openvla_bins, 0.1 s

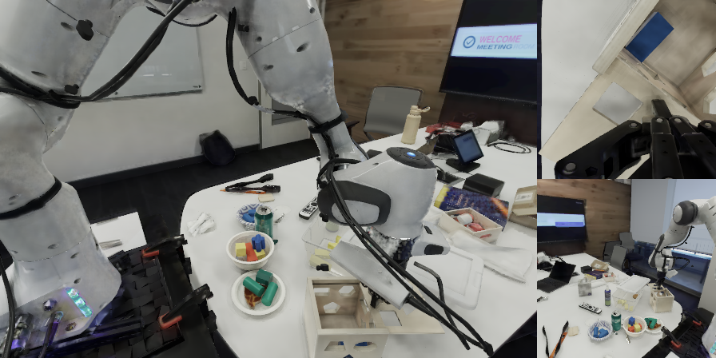R 231 264 562, 5 87 48, -62 -35 70, 0. Camera 636, 0 -89 -46

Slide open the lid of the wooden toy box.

131 123 126 128 128 128 1
